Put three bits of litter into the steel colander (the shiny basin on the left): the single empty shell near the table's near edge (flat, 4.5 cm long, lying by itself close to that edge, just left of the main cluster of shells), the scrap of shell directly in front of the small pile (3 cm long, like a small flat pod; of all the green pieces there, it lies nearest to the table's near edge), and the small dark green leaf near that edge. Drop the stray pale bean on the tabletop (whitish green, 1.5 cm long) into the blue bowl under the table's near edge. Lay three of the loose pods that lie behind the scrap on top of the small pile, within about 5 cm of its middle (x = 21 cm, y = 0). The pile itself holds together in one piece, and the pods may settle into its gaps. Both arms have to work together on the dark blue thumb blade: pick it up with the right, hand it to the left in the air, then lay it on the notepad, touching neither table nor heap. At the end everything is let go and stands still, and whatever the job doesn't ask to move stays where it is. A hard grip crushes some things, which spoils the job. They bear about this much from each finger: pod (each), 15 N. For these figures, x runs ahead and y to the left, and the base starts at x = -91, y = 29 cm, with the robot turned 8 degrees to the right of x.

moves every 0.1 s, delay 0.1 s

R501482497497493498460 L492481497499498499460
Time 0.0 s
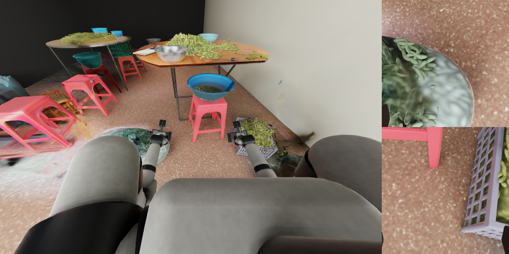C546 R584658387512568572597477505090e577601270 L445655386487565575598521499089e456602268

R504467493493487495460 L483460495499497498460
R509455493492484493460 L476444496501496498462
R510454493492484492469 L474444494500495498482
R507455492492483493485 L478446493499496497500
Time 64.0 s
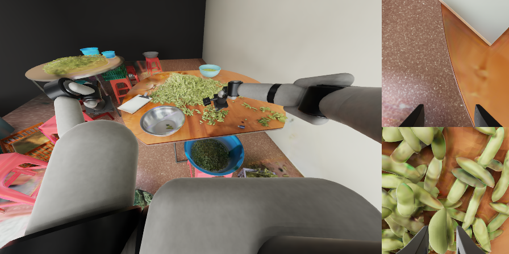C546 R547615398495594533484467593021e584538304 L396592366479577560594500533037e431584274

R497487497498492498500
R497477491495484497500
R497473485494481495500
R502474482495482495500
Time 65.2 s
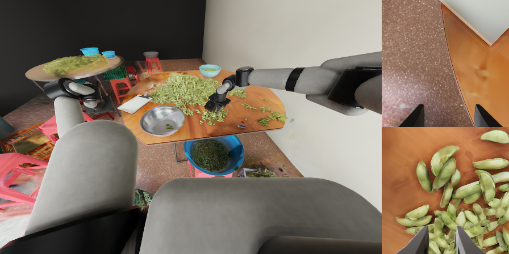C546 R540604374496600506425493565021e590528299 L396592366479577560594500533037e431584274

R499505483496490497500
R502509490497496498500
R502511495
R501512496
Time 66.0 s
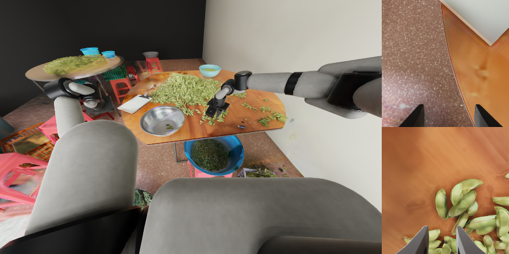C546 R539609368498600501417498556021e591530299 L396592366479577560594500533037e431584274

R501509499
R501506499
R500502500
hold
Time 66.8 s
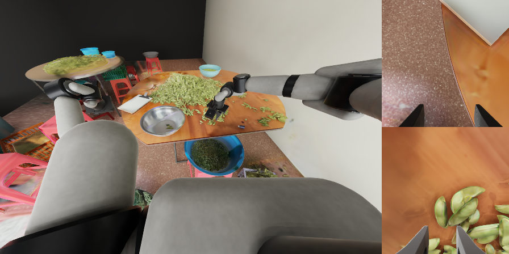C546 R539611368498600501418498557021e590531299 L396592366479577560594500533037e431584274

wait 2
R502506498500492500500
R503510497500487500500
R502511495500487500500
R500508497500493500500
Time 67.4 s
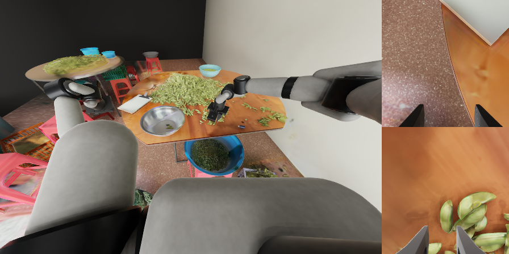C546 R541615367499600501412499548021e590532299 L396592366479577560594500533037e431584274

R498506498500497501500
R499506499
R500507498499498500500
R499506498
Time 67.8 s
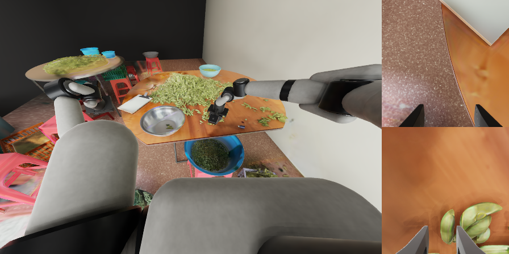C546 R541618367499600502410498544021e590534300 L396592366479577560594500533037e431584274

R498504498
R498502499
hold
hold
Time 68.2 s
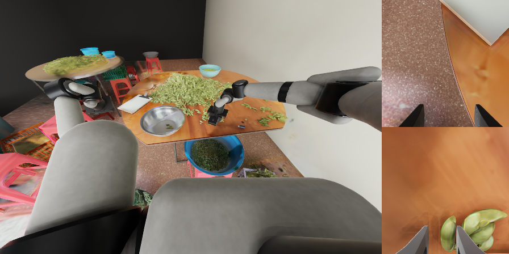C546 R541619367499600501410499544021e589535300 L396592366479577560594500533037e431584274

R499499498
R499498498
R499498499
hold
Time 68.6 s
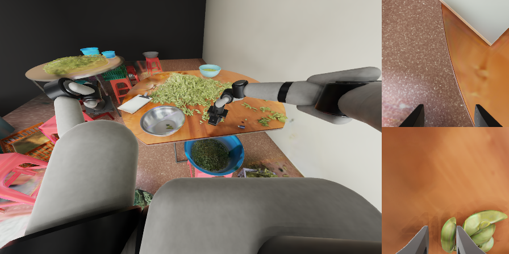C546 R541619367499600501410499543021e589535300 L396592366479577560594500533037e431584274

R500502499
R500505500
R499506500
R499506500
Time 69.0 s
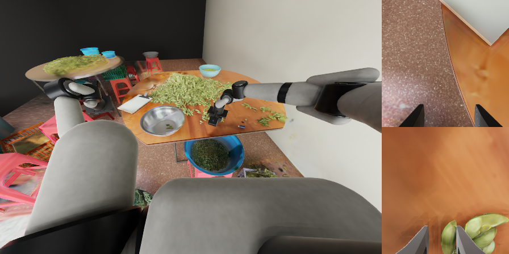C546 R541621366499600501410499543021e589535300 L396592366479577560594500533037e431584274

R499503500500500501487
R500500501500500500487
R500500500500500500494
hold
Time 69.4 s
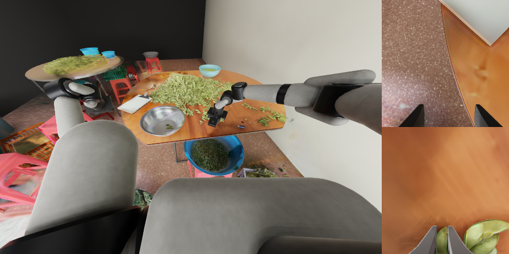C546 R541622366499600501410498543008e589536300 L396592366479577560594500533037e431584274

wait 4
R500490501
R500481501
R500472500
R500465501
R502474502
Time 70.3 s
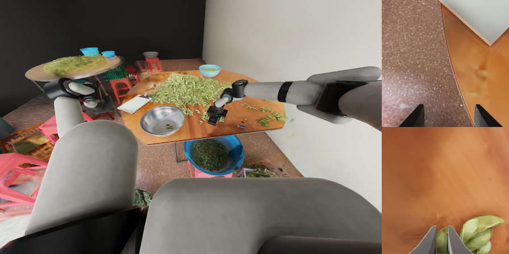C546 R540617366498600500410499543008e589534300 L396592366479577560594500533037e431584274

R503488501
R501496499
R500498497
R500498498
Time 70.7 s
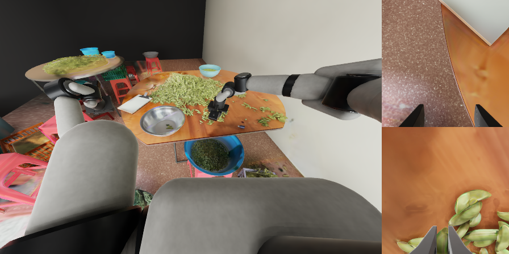C546 R540612367499600502410498543008e590531299 L396592366479577560594500533037e431584274

R501498500
R501498500
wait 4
R501498506503507502500
R502498513505514503500
R504498516506518504500
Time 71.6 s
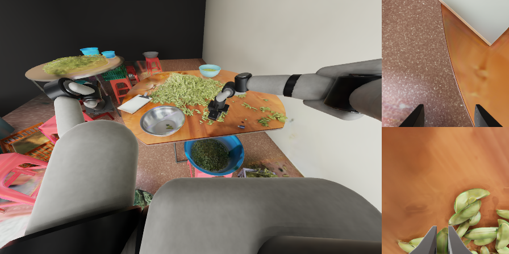C546 R540611368497600503412496548008e591531299 L396592366479577560594500533037e431584274

R504498516506518504500
R503498515507518504500
R503498516507518504500
R503498515506518504500
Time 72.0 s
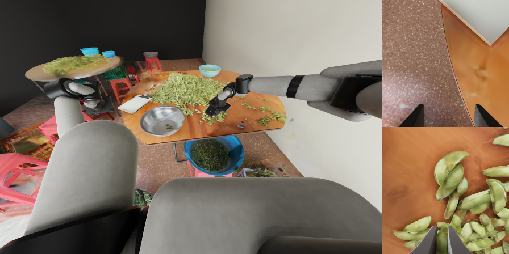C546 R541610375494599513428487568008e593530298 L396592366479577560594500533037e431584274

R503497516506518504500
R503497516507517504500
R503498516507518504500
R503500515506518504500
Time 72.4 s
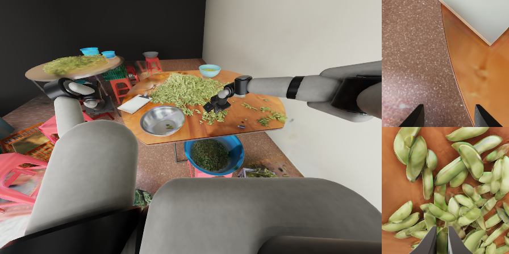C546 R543609381493597524448476582008e593531297 L396592366479577560594500533037e431584274

R502501515506517504500
R500502516506514504500
R497502518505512504500
R499506521503507502500
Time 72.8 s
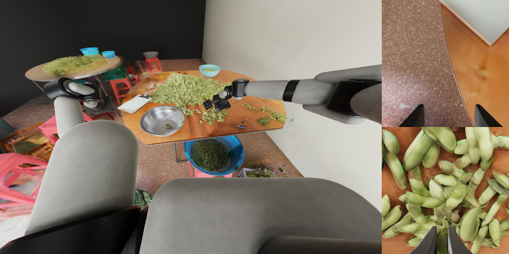C546 R545610387495595532469468589008e592533298 L396592366479577560594500533037e431584274

R504511523501503501500
R503512515
R499512506
R496507502500499500508
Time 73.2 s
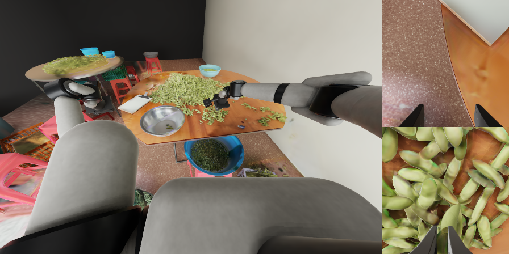C546 R547613394495594533474467591008e589537301 L396592366479577560594500533037e431584274

R496501503501499500508
R499497503502500500505
R500497503
R500498503
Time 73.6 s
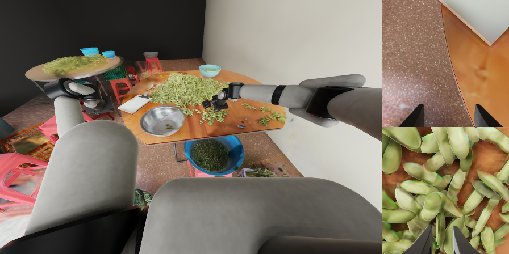C546 R546615394495594533474467591015e588539302 L396592366479577560594500533037e431584274

R500498503
R500488497496498499500
R498477490491497498500
R498474483488497497491
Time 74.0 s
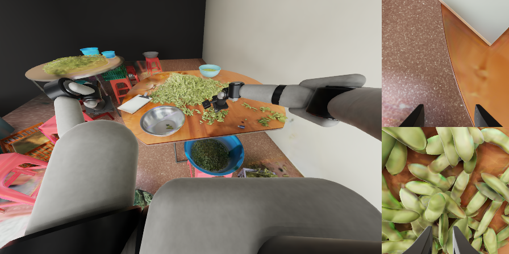C546 R546614392495596529472471592015e588538302 L396592366479577560594500533037e431584274

R497471482489497498491
R495482474487496498500
R496489471487496498505
R498494481492497499505e505496497
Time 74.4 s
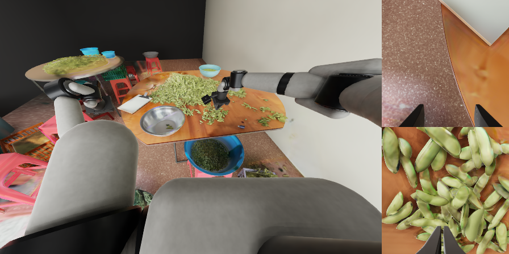C546 R544606384497599512468487594002e588531301 L396592366479577560594500533037e431584274

R499501483494498499500e505501498
R500505483494499498500
R500508482494499498500
R500511489496500499500
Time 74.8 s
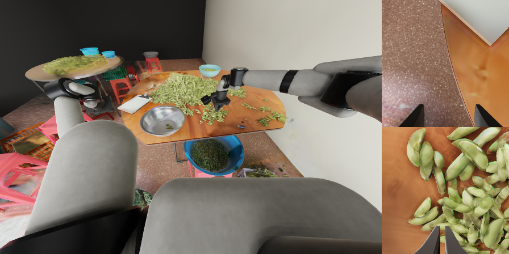C546 R543605378499600505464495593004e589530300 L396592366479577560594500533037e431584274

R501511495
R501511497
R502510498
R502509499
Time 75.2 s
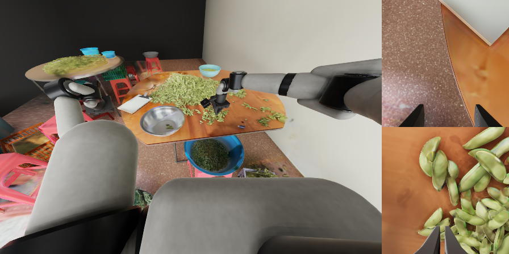C546 R543608375499600502464498593004e589531300 L396592366479577560594500533037e431584274

R502509499
R501510499
R501507500
R501504499
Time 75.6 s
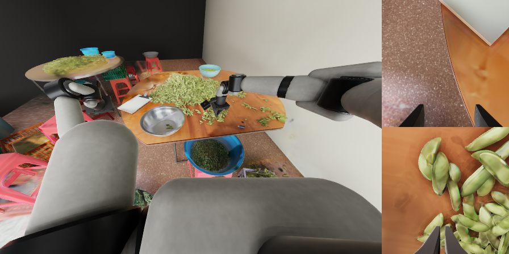C546 R543611375499600502464498593004e589533300 L396592366479577560594500533037e431584274

hold
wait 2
R501512499
R501522498
R502526497
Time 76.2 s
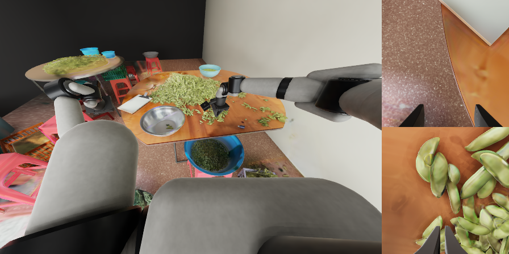C546 R543613376499600503464497593004e589534301 L396592366479577560594500533037e431584274

R502522497
R498512499
R495507498
R491503497
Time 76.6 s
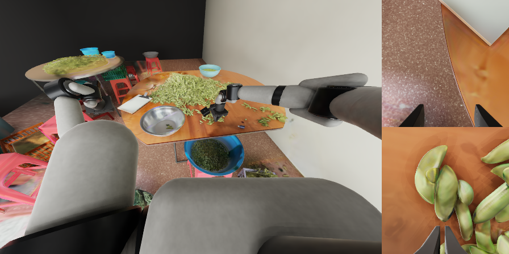C546 R543621375499600502465498594004e588538301 L396592366479577560594500533037e431584274

R489501496
R487501495
R485499494
R484499493
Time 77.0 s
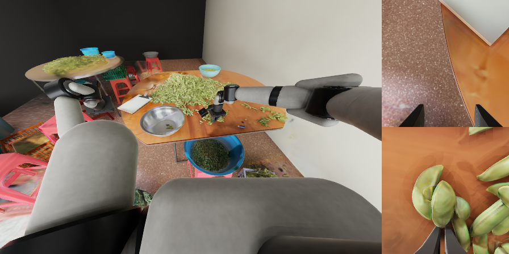C546 R541622374500600502466498594004e587538302 L396592366479577560594500533037e431584274

R484499493
R488492495500498501518
R491485496500498501518
R488480494500500500510
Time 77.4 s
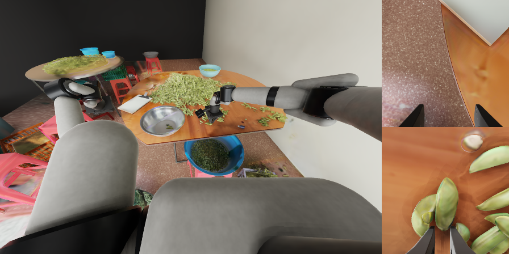C546 R535621372499600502464498593016e586538302 L396592366479577560594500533037e431584274

R483476493
R487485494
R495495497
R500500497
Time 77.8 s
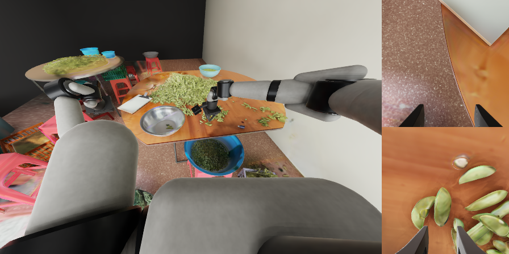C546 R531614371500600504465496593021e585535302 L396592366479577560594500533037e431584274

R500500497
R500500497
R500499498
R500499498
hold
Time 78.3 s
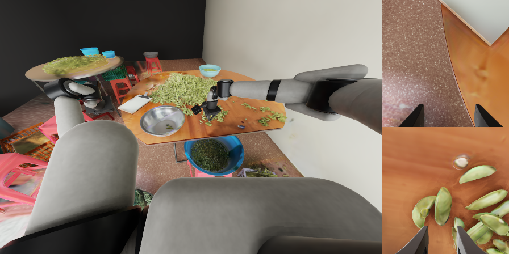C546 R531614370500600503465497594021e585534302 L396592366479577560594500533037e431584274

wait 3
R502503501500502500495
R503506501500505500495
R504508502500506501500
R501506502500504501500
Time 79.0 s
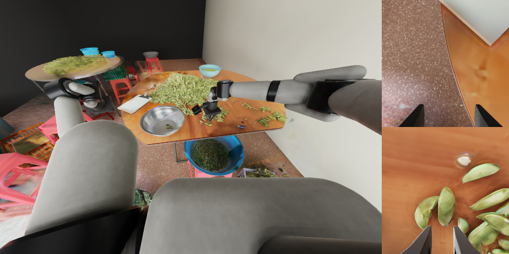C546 R532615370500600502468498595016e585535302 L396592366479577560594500533037e431584274

R501505503
R501505503
R500507503
R500504503
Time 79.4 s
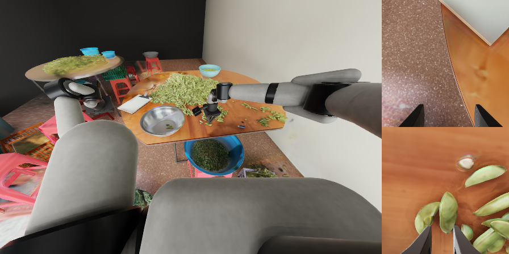C546 R532618370500600501471499596016e585536303 L396592366479577560594500533037e431584274

R500501503
R500499504
R500499504
R500499504
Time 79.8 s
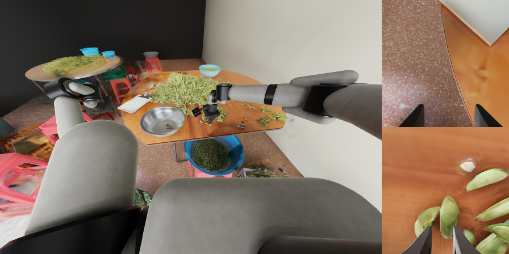C546 R532619370499600501471499596016e585537303 L396592366479577560594500533037e431584274

R500499502
hold
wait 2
R500501502
R500502503
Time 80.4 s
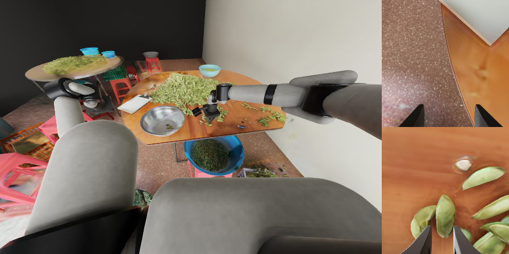C546 R532619370500600502471498596016e584537303 L396592366479577560594500533037e431584274

R500504502
R499504501
R499504500
R499505500
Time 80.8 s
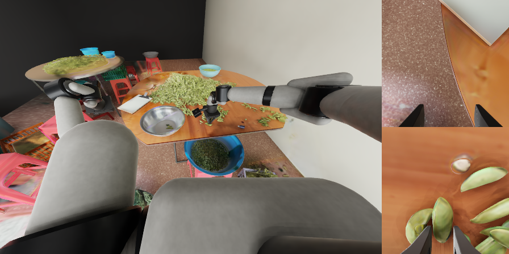C546 R533621371500600502471498596016e584538303 L396592366479577560594500533037e431584274

R499503500500500500494
R499500500500500500494
R500500500500500500495
hold
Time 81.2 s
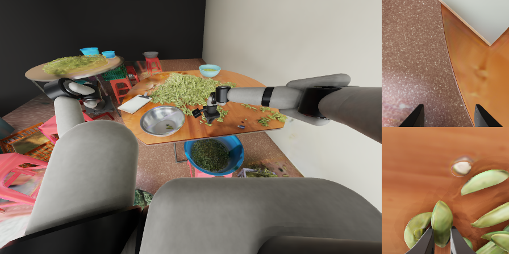C546 R532622371500600502471498596012e584539303 L396592366479577560594500533037e431584274

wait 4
R499491500
R499482500
R500472500
R500465499
R503473501
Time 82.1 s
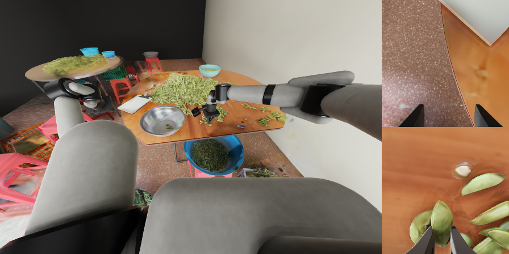C546 R531617370499600501470499595012e584537303 L396592366479577560594500533037e431584274

R503487500
R502495498
R501498496
R501498497
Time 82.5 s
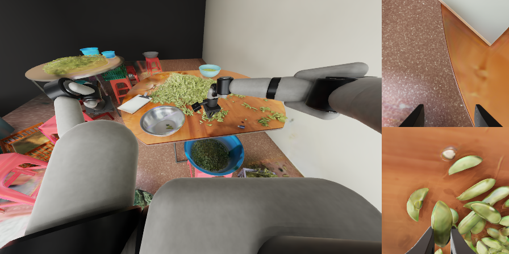C546 R532612372500600504470496595012e584534303 L396592366479577560594500533037e431584274

R501498497
R501498498
R501498498
R501498499
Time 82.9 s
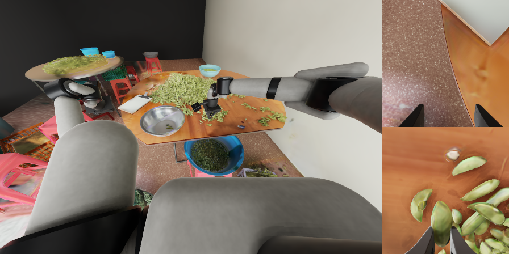C546 R532612371500600502471498596012e584534302 L396592366479577560594500533037e431584274

hold
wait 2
R510497511507502501500
R519496522513505503500
R528495529517507503500
